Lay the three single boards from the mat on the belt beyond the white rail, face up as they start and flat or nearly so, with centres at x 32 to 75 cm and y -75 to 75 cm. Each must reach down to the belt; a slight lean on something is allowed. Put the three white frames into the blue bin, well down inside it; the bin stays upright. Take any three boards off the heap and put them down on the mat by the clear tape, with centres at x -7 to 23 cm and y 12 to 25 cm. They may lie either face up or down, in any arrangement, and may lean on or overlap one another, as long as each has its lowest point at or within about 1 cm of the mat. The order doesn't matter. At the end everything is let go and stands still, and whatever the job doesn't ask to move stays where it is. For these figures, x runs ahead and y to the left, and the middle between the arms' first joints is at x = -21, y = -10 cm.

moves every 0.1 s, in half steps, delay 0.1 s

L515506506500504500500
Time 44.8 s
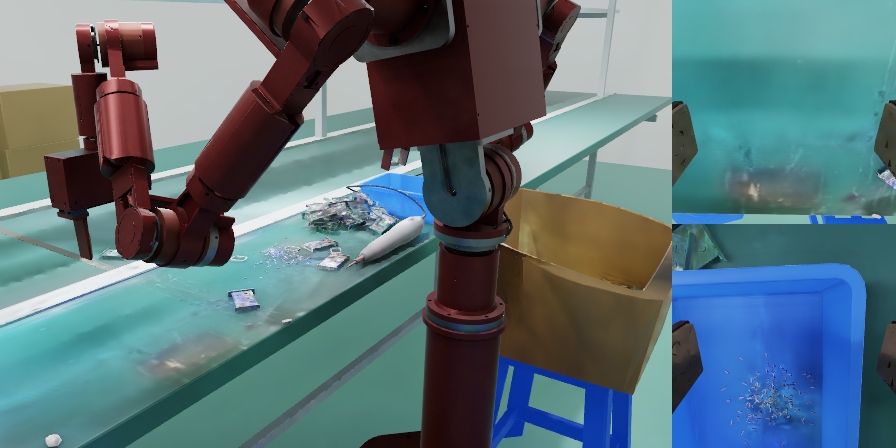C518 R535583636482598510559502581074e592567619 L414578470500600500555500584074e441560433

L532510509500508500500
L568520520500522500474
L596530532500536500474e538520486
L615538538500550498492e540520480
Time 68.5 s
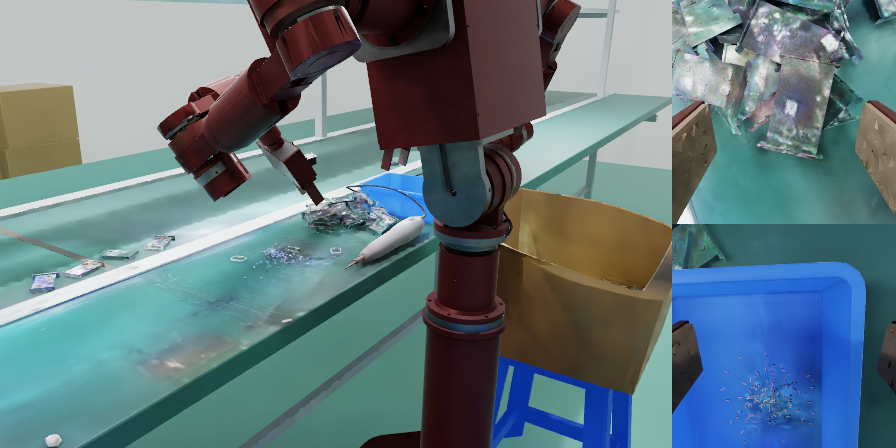C518 R535583636482598510559502581074e592567619 L485590579545582534542514410058e443534483

L497534496502522514500e503478518
L496522499501510508500
L498510500501506504500
hold
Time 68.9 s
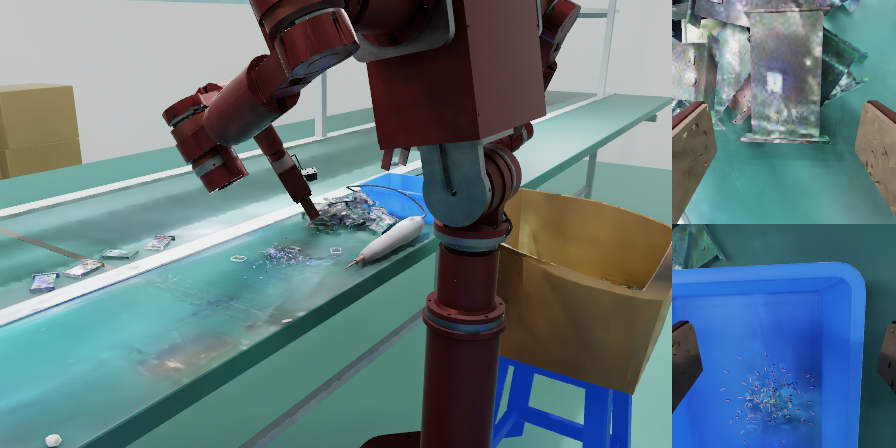C518 R535583636482598510559502581074e592567619 L484596578543585530530518406057e443532485

hold
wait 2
L500508500
L500516502
L501518504
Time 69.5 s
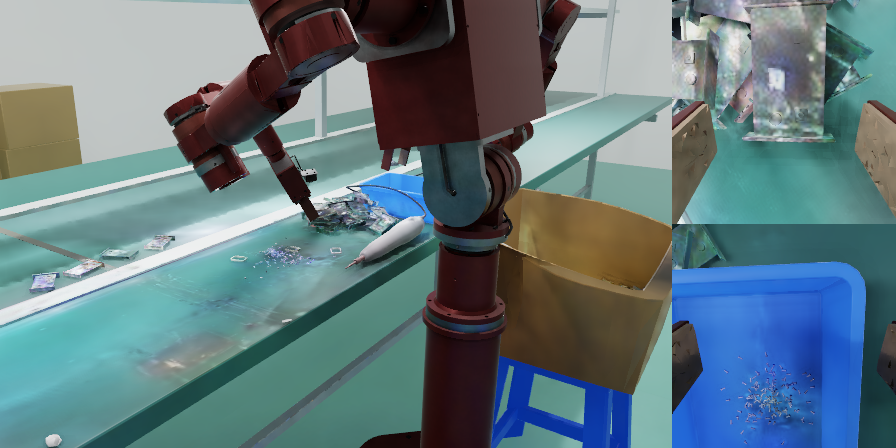C518 R535583636482598510559502581074e592567619 L484597579542586530530518406057e444532486

L501518504
L502514502
L500514502e496492503
L500514502e496492503
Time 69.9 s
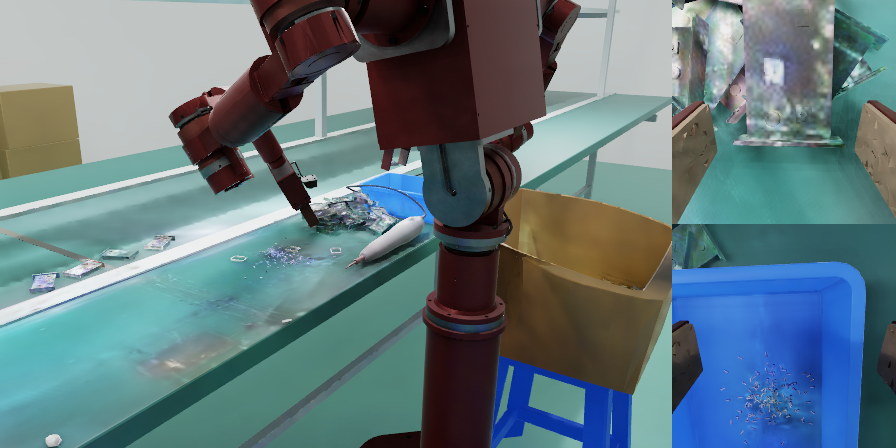C518 R535583636482598510559502581074e592567619 L485601579543585529529518406057e446532487

L500508502500500500474
L500502500500500498474
L500500500500500498487
L500500500500500500488
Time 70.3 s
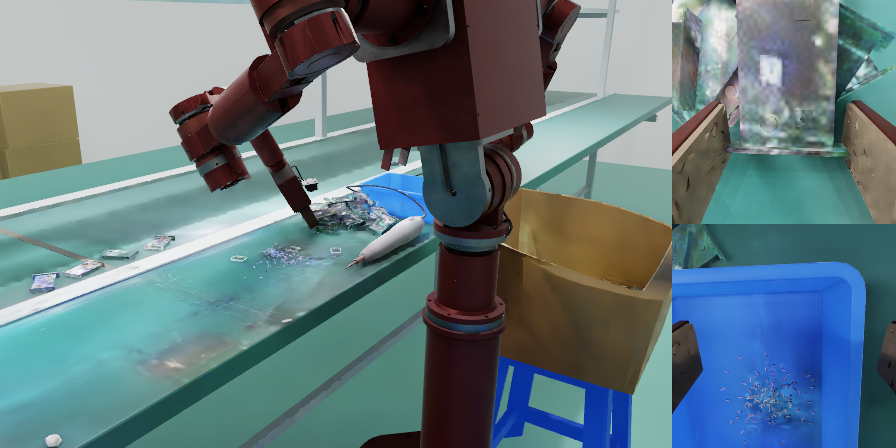C518 R535583636482598510559502581074e592567619 L484601580543585530530518406045e445532487

L500500500500500500488
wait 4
L499486496
L497472490
L481468454499500504490
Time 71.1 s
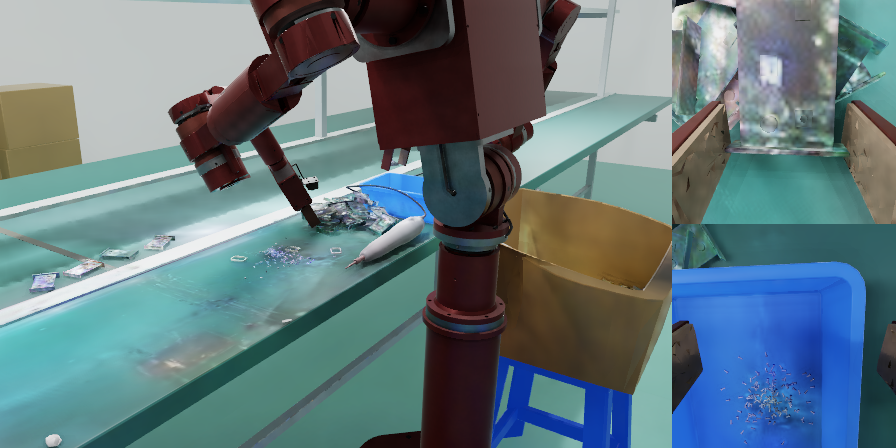C518 R535583636482598510559502581074e592567619 L485599579544585530530517406045e442532484

L464468420497500507490
L450484394496500511490
L446498381494500513490
L441502373492500513490
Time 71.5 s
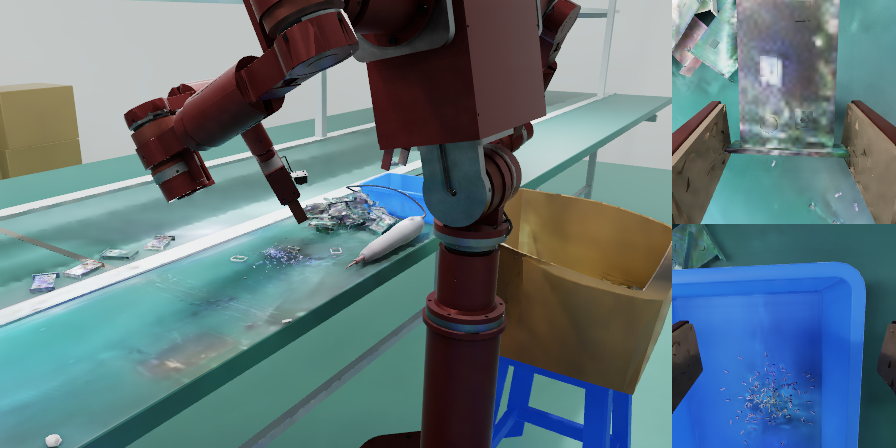C518 R535583636482598510559502581074e592567619 L476594558538589527528516406045e429532470

L443504373490500516490
L447502374490500516490
L445500373488500516490
L441502375488500516490e478512406
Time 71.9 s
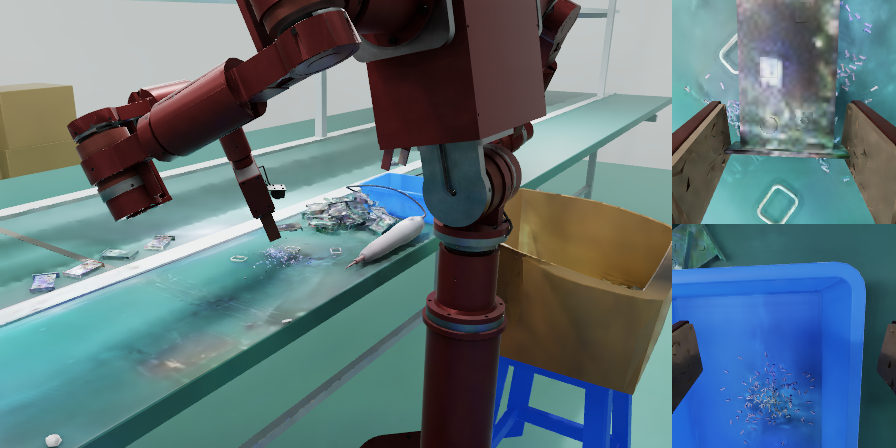C518 R535583636482598510559502581074e592567619 L464594530527594519527512404045e420533449

L443502375490500516490e487516401
L447504374492498513490
L447502372492498511490
L453514388493500509490
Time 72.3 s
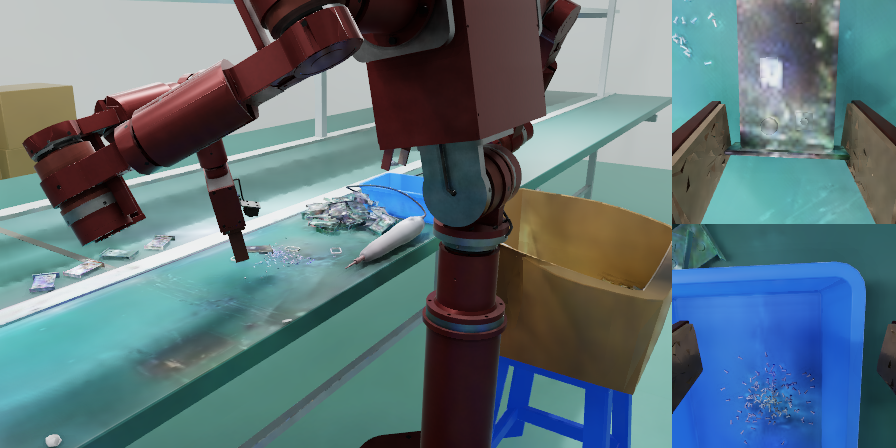C518 R535583636482598510559502581074e592567619 L453595503517598513526508404045e417534429

L460526405495500507490e520514404
L476540447e528530441
L494550485
L502540498
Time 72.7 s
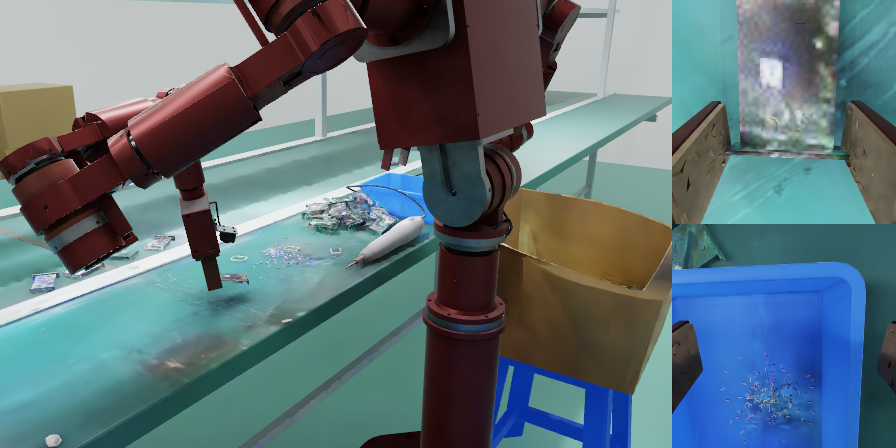C518 R535583636482598510559502581074e592567619 L447602490514598510526507404045e420536414

L502526500
L502512500500500500516e512516498
L500502498500500500516e510512499
L500500500500500500505
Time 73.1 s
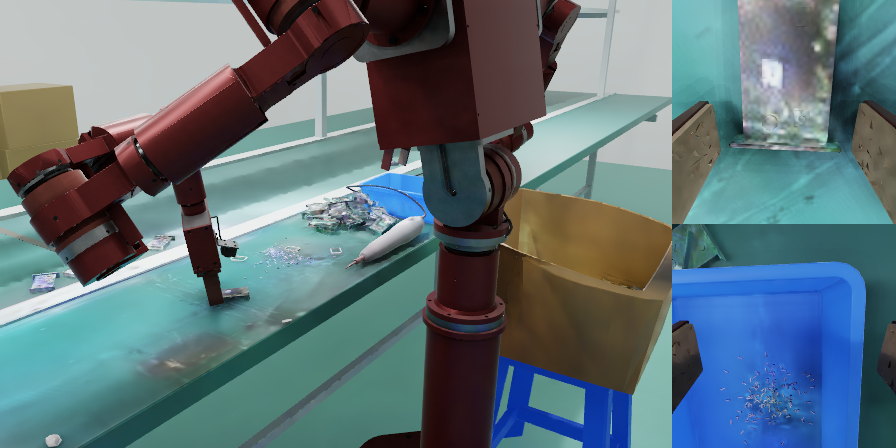C518 R535583636482598510559502581074e592567619 L448606490514598510526506404060e422539413

hold
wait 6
L502484500
L502468502
L522446525502498498500
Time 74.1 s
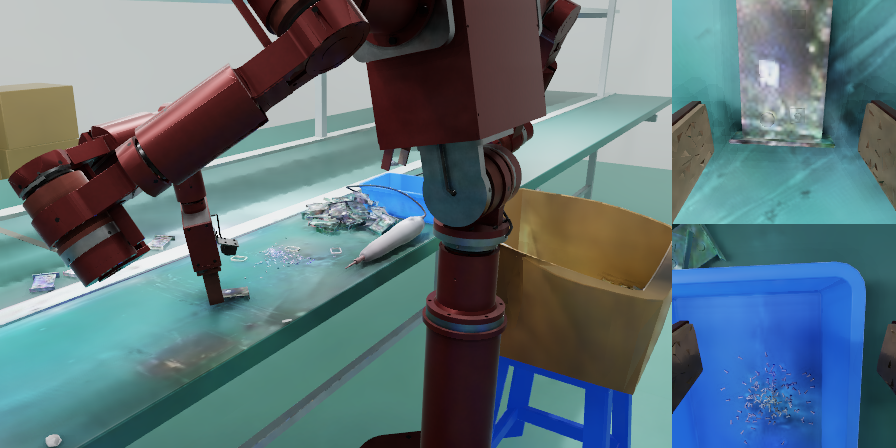C518 R535583636482598510559502581074e592567619 L448603490514599510526506404060e422540416

L542428548503496495500
L568454577509492493500e522538578
L588484600514488488500e547562584
L600498604518486483495
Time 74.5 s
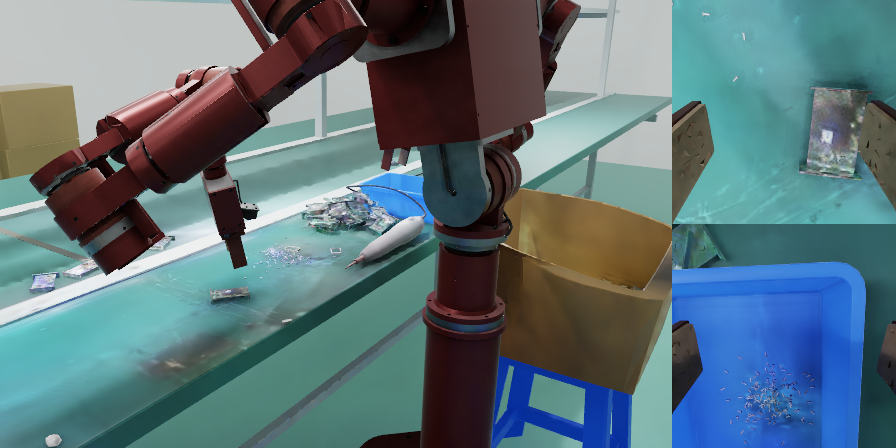C518 R535583636482598510559502581074e592567619 L461593505519597517533510406060e424544429

L596498605518484483495
L596498605517482481500
L597498607521482481500e577554553
L596498605521482481500e588554546
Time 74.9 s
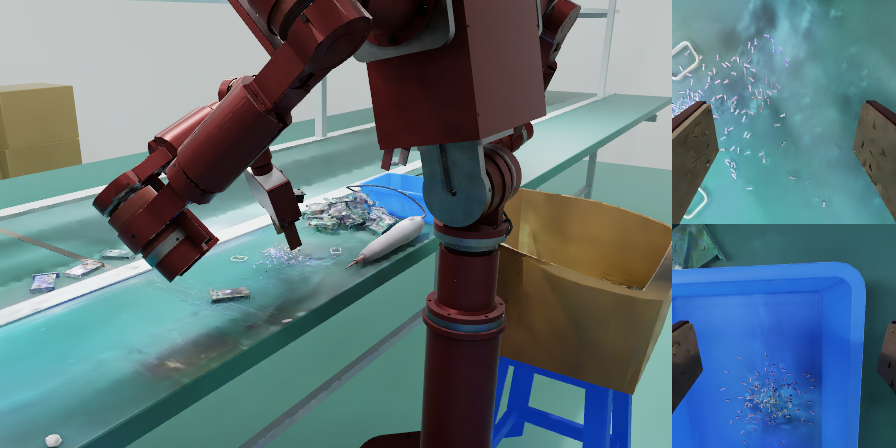C518 R535583636482598510559502581074e592567619 L481593529527590534547519414056e437554442

L598498603521480479500
L599498607521480481500
L596498603519480481500
L598498605519480481500
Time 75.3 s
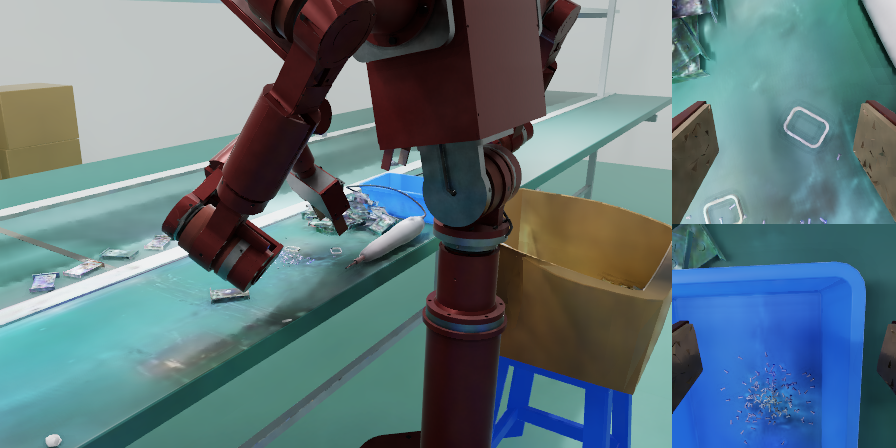C518 R535583636482598510559502581074e592567619 L502593552533578553564523426056e455562452

L596500603518482483500
L594500599516486484500
L589496598514488486500
L573500580511490490500
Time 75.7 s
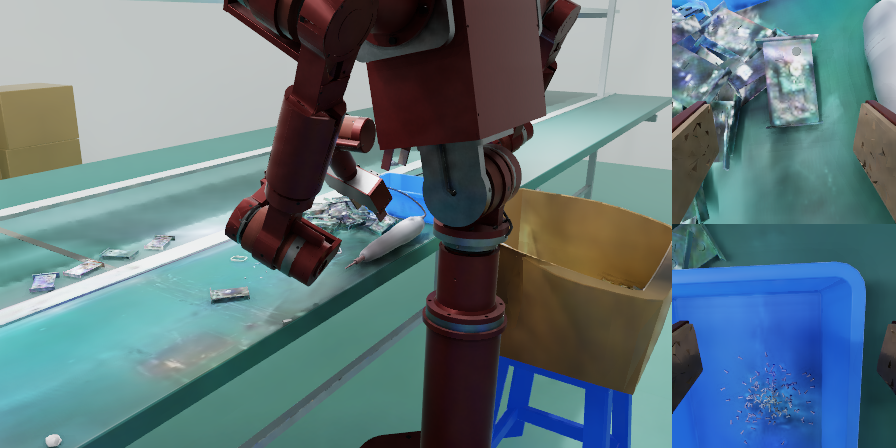C518 R535583636482598510559502581074e592567619 L521593574535567566575523437056e472564461

L560498562507494495500e533482546
L538502541505496495500e507484533
L522506523
L510506511
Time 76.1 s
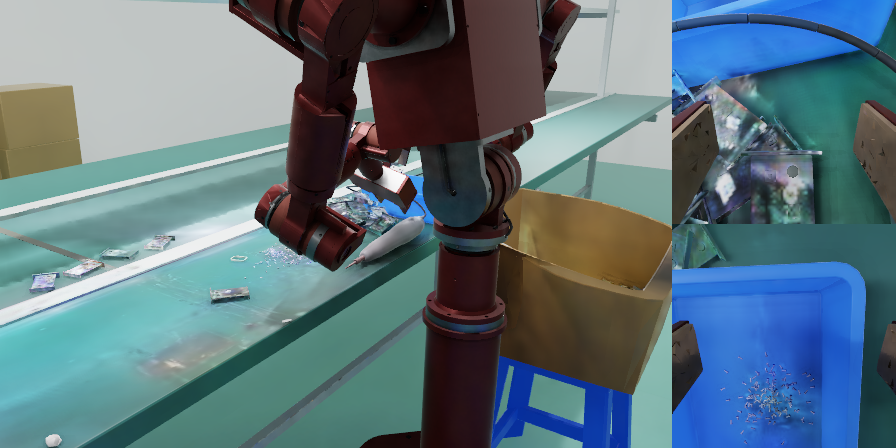C518 R535583636482598510559502581074e592567619 L530594583534563569577523441056e479563467

hold
hold
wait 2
L498506502
L496514503502498500500
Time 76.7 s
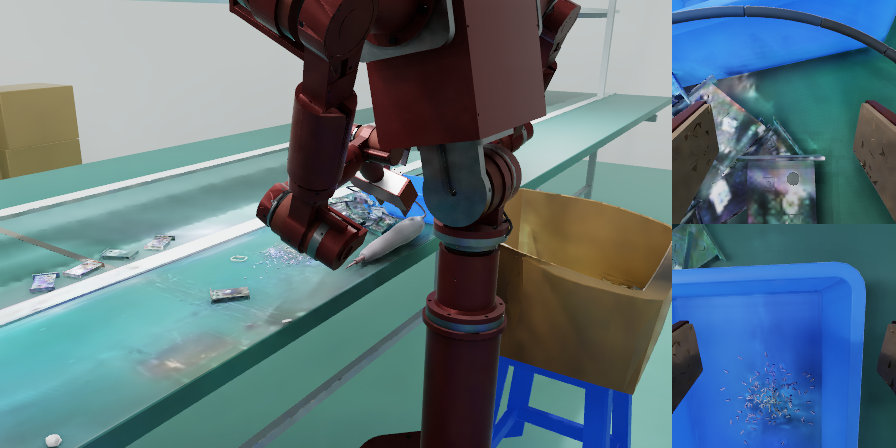C518 R535583636482598510559502581074e592567619 L531595584534563570577523441056e479562468

L496510503
L498512502e481494505
L496516503500498502500e477494507
L494516503
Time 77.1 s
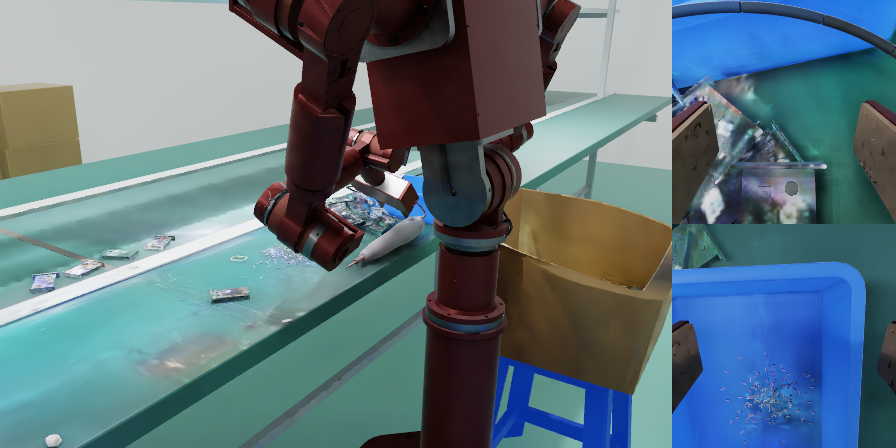C518 R535583636482598510559502581074e592567619 L531597585533562571578524442056e478562468

L497514505502500502500
L497514505
L498508500500500502476
L500502500500500502476e490496503
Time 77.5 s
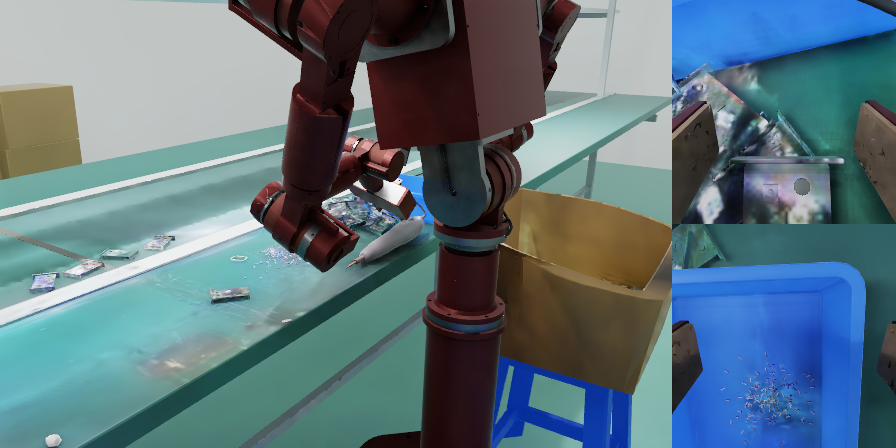C518 R535583636482598510559502581074e592567619 L530599586533562572578525443044e477562468

L500500500500500500488e488496504
L498500500500500500488
L500500500500500500488
hold
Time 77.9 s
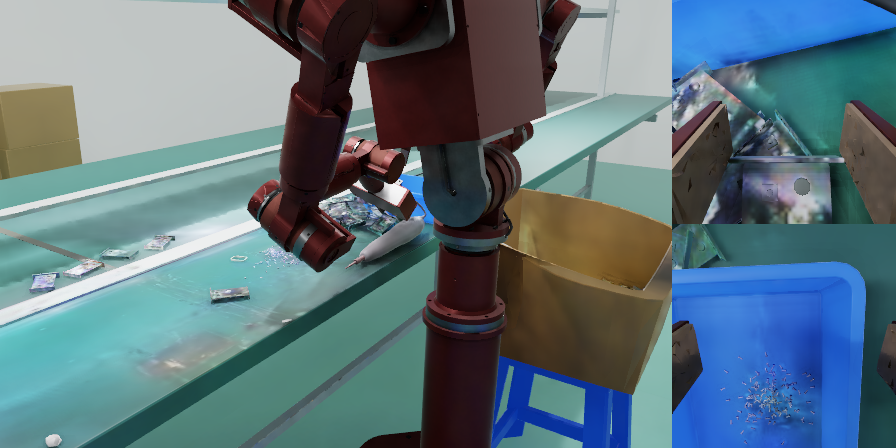C518 R535583636482598510559502581074e592567619 L530600586533562571578525443044e475561468

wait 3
L495486497
L493470493
L462468465498502500490
L434470439496504501490
L414482422492506501490e396492451
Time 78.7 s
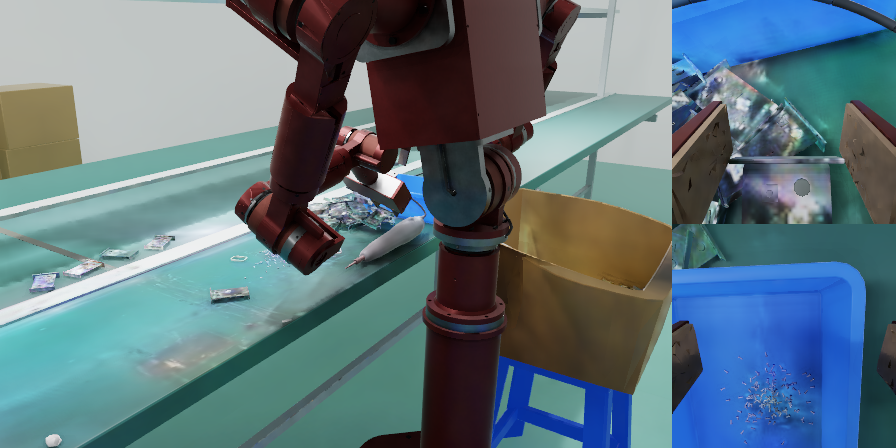C518 R535583636482598510559502581074e592567619 L523593578534563570577524441044e466561464

L400498410490508503490e386484438
L391504407488508504490
L393502407488508502490
L393502407488510504490
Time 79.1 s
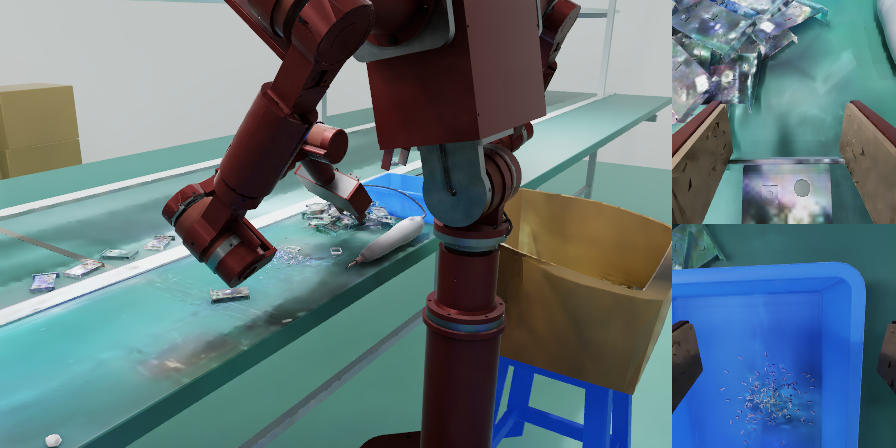C518 R535583636482598510559502581074e592567619 L501593559537569562573520434044e445557450

L395504406486510504490
L393502407486510502490
L395500406486510502490
L395500406486508502490e455460418
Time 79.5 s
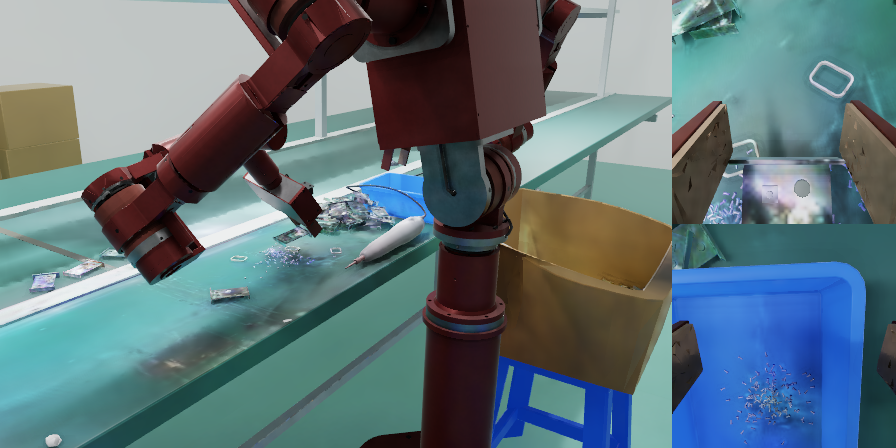C518 R535583636482598510559502581074e592567619 L479594538540576551566515426044e428547433

L393500405488508502490e467464416
L399502406488508502490
L397500406490506501490
L407510417492504501490
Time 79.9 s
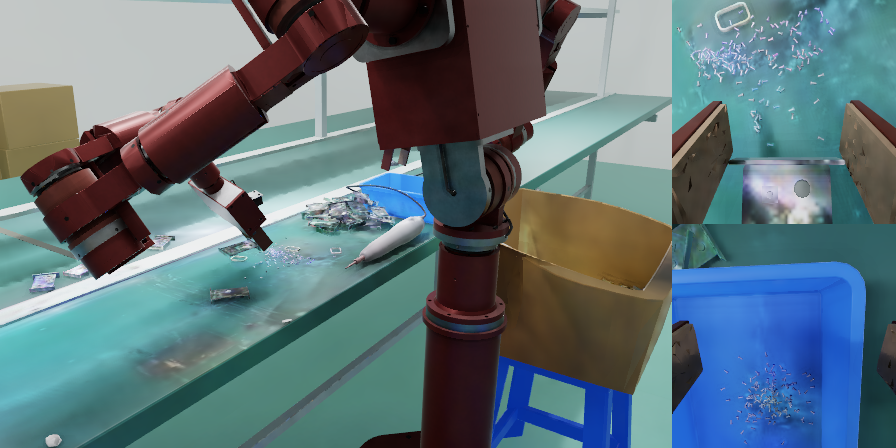C518 R535583636482598510559502581074e592567619 L457593518542580542560510421044e421539417

L421522429492502501490e504486445
L456538460e514510472
L490552487
L500540498
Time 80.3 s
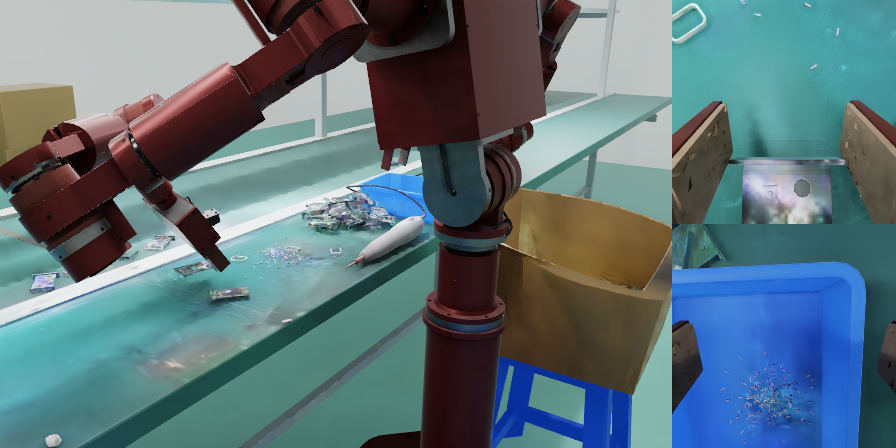C518 R535583636482598510559502581074e592567619 L446601508542582539560508420044e421537408

L500524500
L500512500500500500516
L502504500500500500516
L500500500502500500505
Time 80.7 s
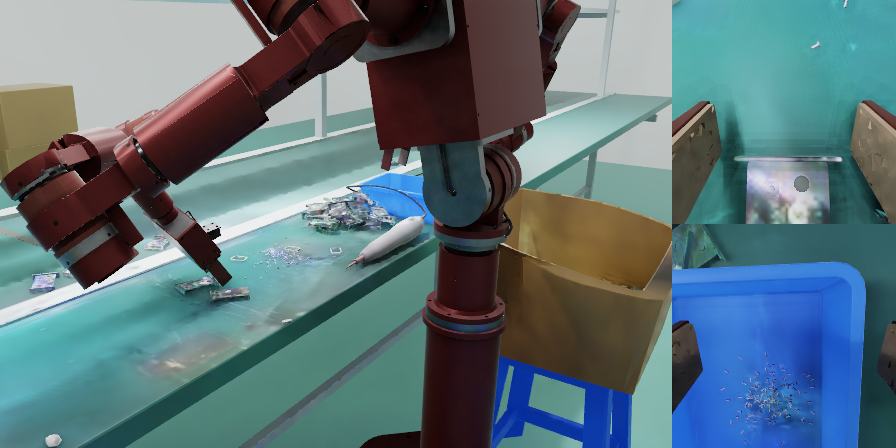C518 R535583636482598510559502581074e592567619 L446604508542582539560508420059e422538408

hold
hold
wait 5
L502484502
L503470504
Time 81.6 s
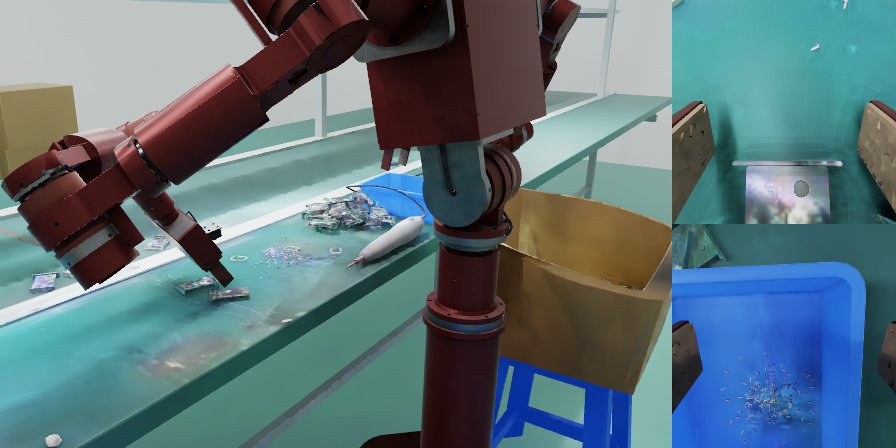C518 R535583636482598510559502581074e592567619 L447603508542582540560508420059e422538409

L518450528498494498500
L536434551498488498500
L557458583499478496494
L574488604497468492494
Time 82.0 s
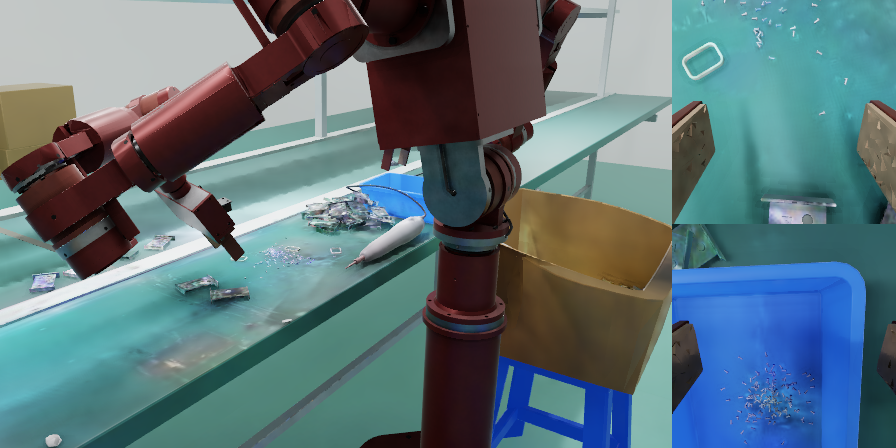C518 R535583636482598510559502581074e592567619 L453593519539581543569505428056e422540417

L581498609497462490500e544562595
L581498613497456490500e563568600
L585500613496454488500
L581498611496454488500
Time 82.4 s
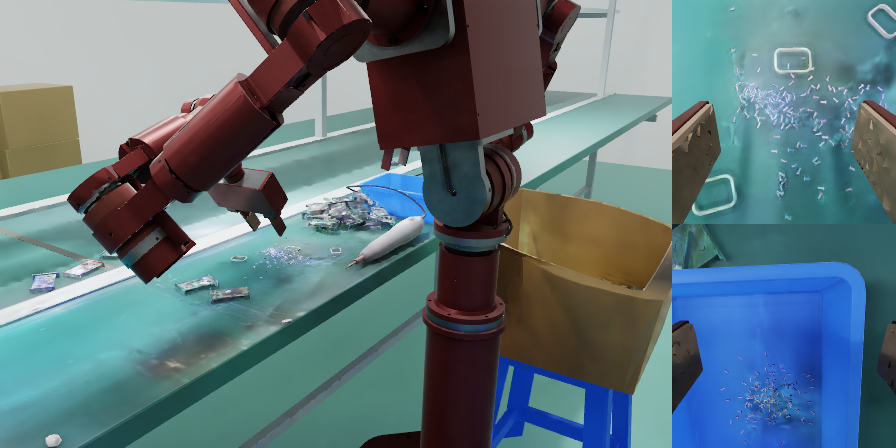C518 R535583636482598510559502581074e592567619 L470593543530580552589496455054e433550438

L585498611496454488500
L583496613497454490500
L581496607497462492500
L573498600497468492500
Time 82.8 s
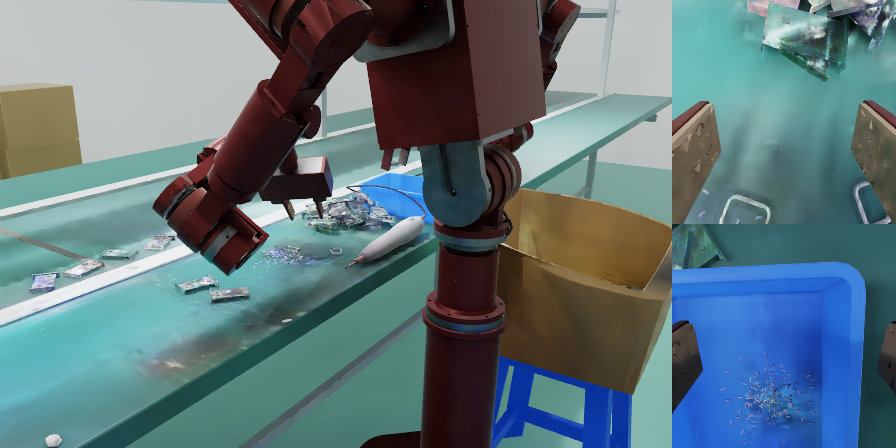C518 R535583636482598510559502581074e592567619 L487593567517580557598487488054e450556460

L563498582497478494500
L557496568499486496500
L535502543499490496500
L520506523500494498500
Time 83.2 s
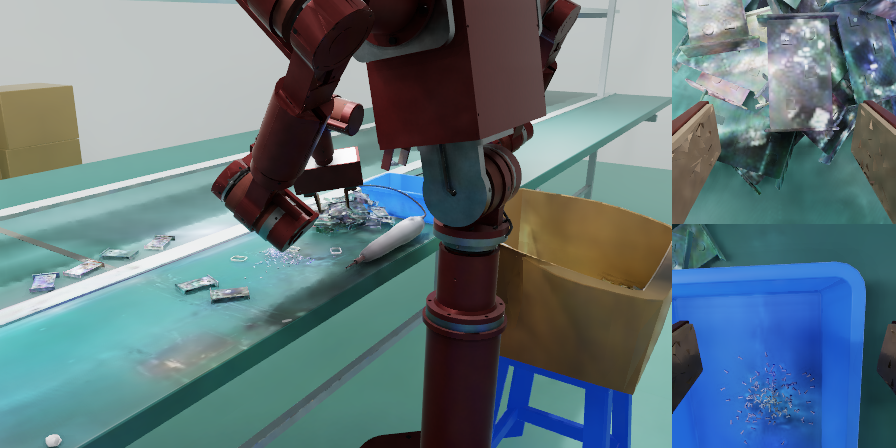C518 R535583636482598510559502581074e592567619 L498593581512581558599484502054e463555474

L508506511e494488513
L502502502e485490506
hold
hold
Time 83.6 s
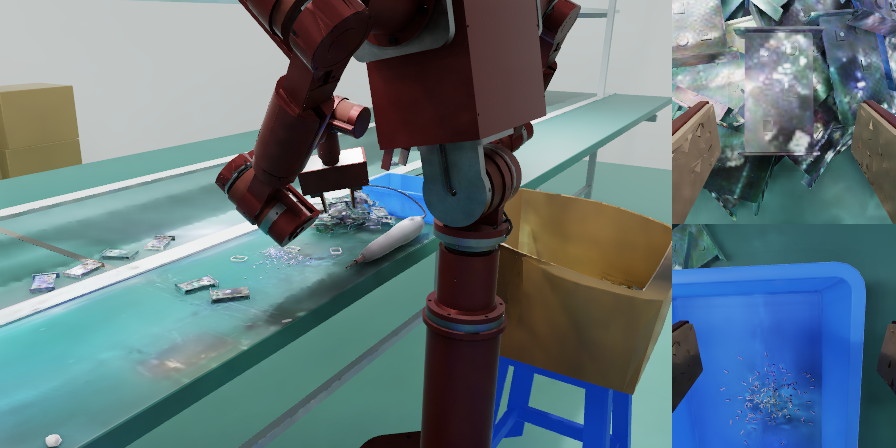C518 R535583636482598510559502581074e592567619 L500594582512581558598483503054e464553476

hold
L498508498500498502500
L499516496
L499516496
L500516498e482494501
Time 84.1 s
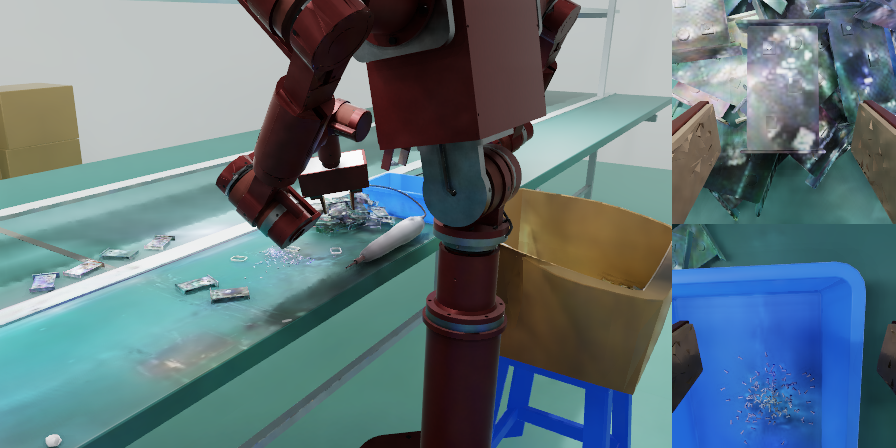C518 R535583636482598510559502581074e592567619 L499596582511580558599484504054e463554476

L502518500e480490503
L500510500
L500504500500498500478
L500500500500498500478
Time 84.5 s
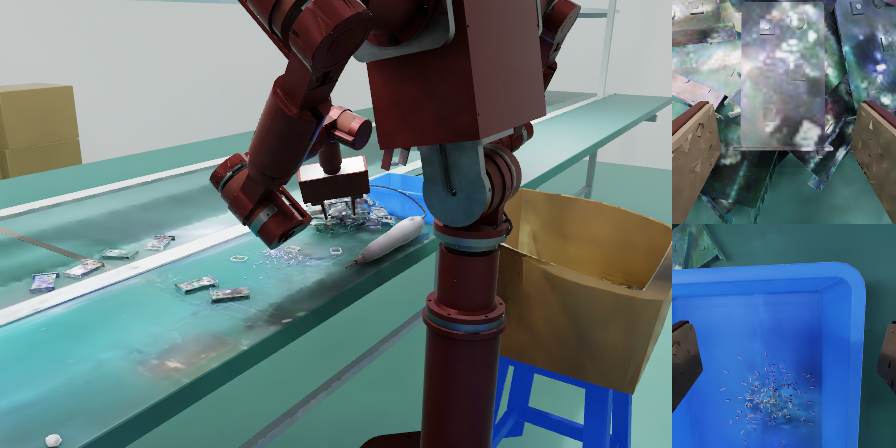C518 R535583636482598510559502581074e592567619 L500598582511580559599484504040e462553476

L500500500500500500492
L500500500500500500493
L500500500500500500493
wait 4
L497486496
L493472493
L467468468498498502490
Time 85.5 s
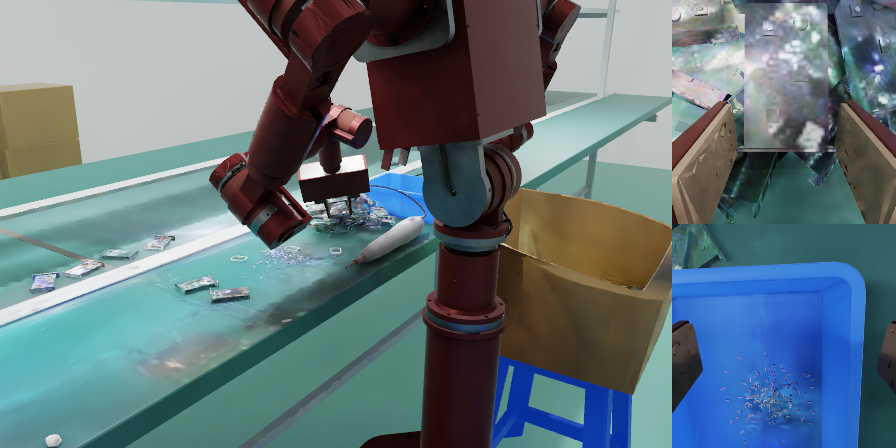C518 R535583636482598510559502581074e592567619 L499596581511580558599484504039e459553474

L441470444496496503490
L418486423494494503490e431502443
L408498410495492505490e428506426
L401502405493490507490
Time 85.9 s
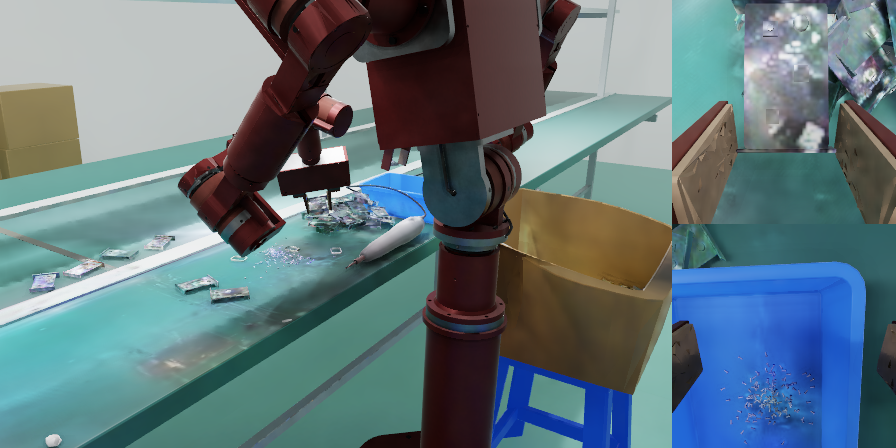C518 R535583636482598510559502581074e592567619 L484591566506582556599487509039e449554464

L399504406493488505490
L403502407493488505490
L403502403491488505490
L403502405491488505490
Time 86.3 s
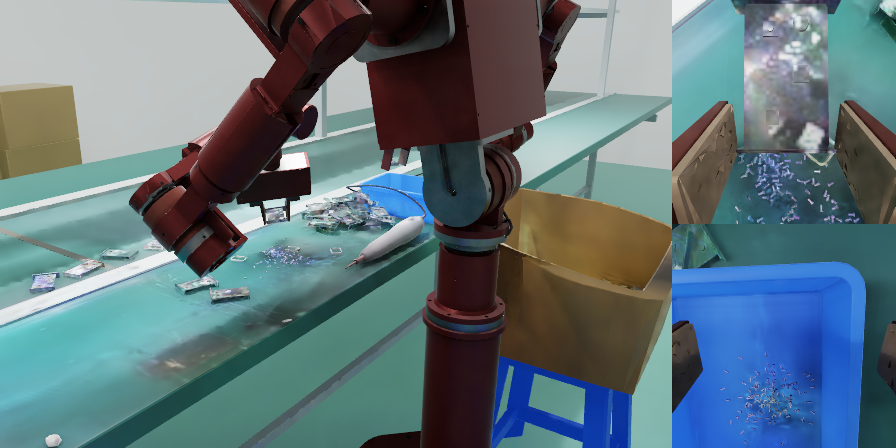C518 R535583636482598510559502581074e592567619 L463591545498586552598491518039e439554446

L401504405491488507490e483504414
L403502403491488507490e491504410
L407502407492488503490
L407504407492490503490
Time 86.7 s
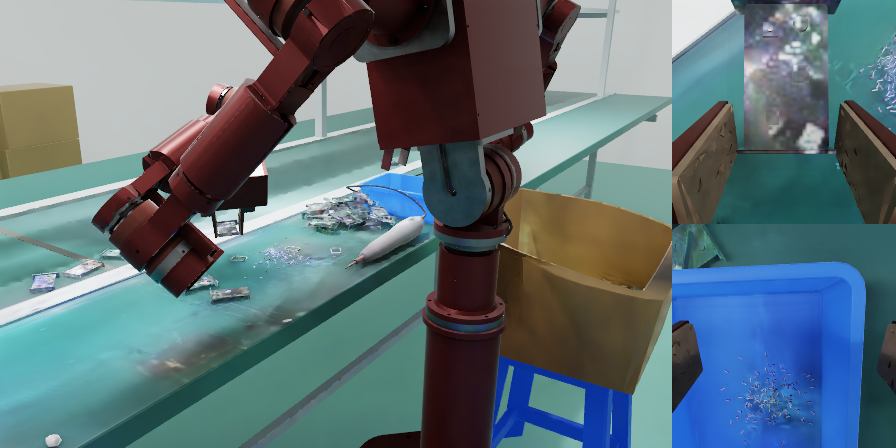C518 R535583636482598510559502581074e592567619 L442592525490589545596497527039e434553428

L405504405493492505490
L427526428496494503490e510496420
L448548447498496502490e527508435
L476554471
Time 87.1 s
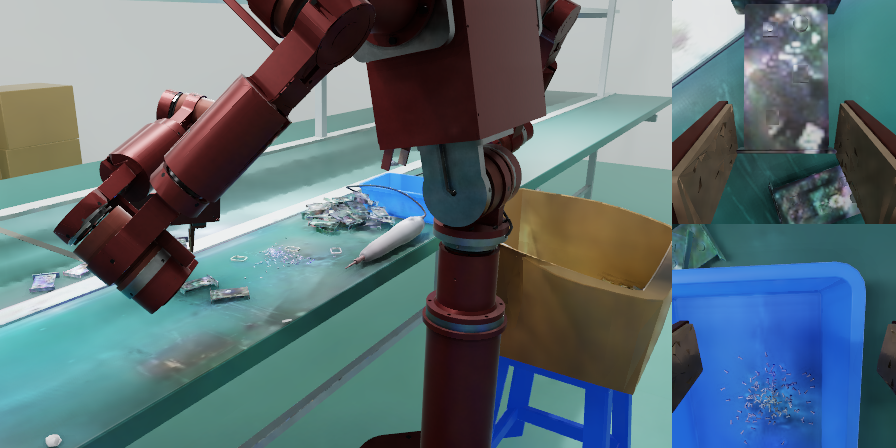C518 R535583636482598510559502581074e592567619 L426597509486589543595500531039e433551411

L497554490
L500538498
L500524500
L500512500500500500516e512510502
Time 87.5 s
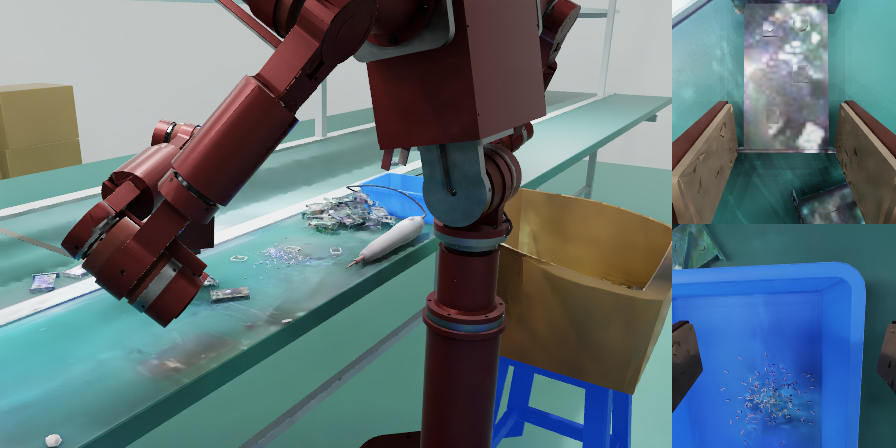C518 R535583636482598510559502581074e592567619 L425605507485590542595501532039e436552407

L500502500500500500516e508508503
L500500500500500500505
hold
hold
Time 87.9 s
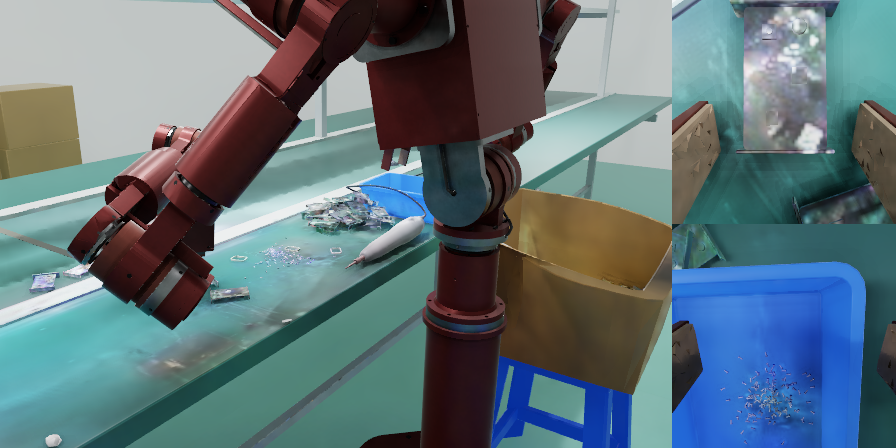C518 R535583636482598510559502581074e591567618 L425606508486590542595501531055e437553407

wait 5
R494500485500498500500 L500486500
R487498468500496498500 L500472500
R474496431499490496500 L487446482498500498500
R459496401499484496500 L474424463496498499500
R452498382499474494468e435502469 L453436430490498498500e478470471
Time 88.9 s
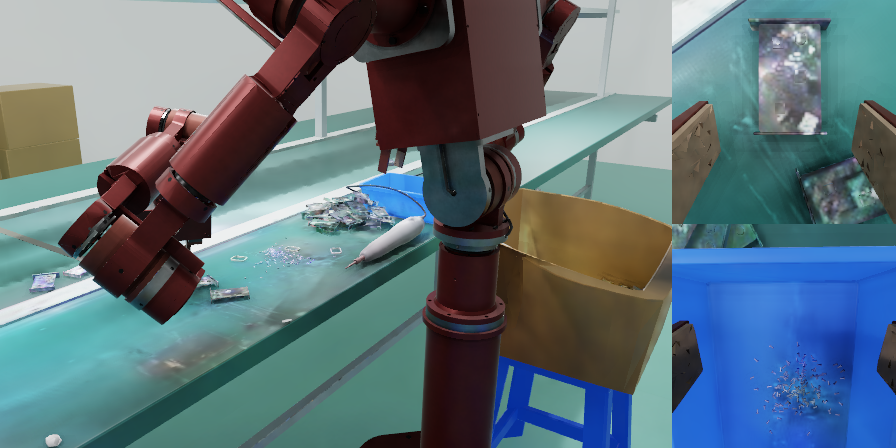C518 R530583623484598509553501585074e584568614 L423595504486591540595500532055e434549405

R449498372499470492468e426498466 L437456404483500494500e479464455
R448504368499466490490 L437464402483500492500
R446508366499464490500 L436466406485500494500
R446512366499466490500 L446472423487498496500
